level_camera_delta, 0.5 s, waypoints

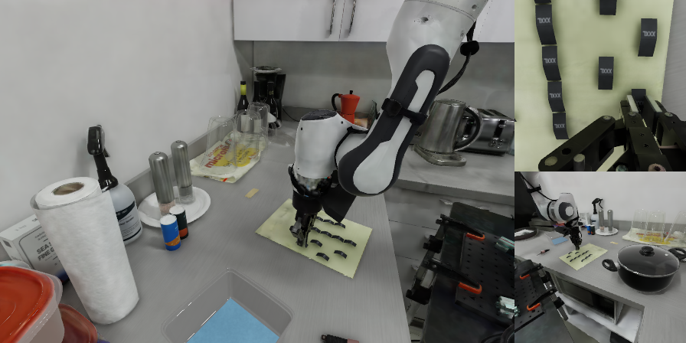R 125 473 499, 0 100 0, -57 0 -82, 12. Camera 495, 1 47 88, 100 -1 0

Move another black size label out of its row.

R495502501501501500488
